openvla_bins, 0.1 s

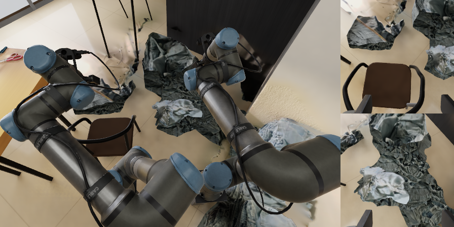R 174 -248 945, -8 3 100, 92 -38 9, 88. L -363 -121 791, -5 6 100, 99 -10 5, 87. Camera 1578, -1 -52 -85

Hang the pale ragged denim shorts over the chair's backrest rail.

124 122 156 131 127 114 255 128 128 128 128 128 128 254
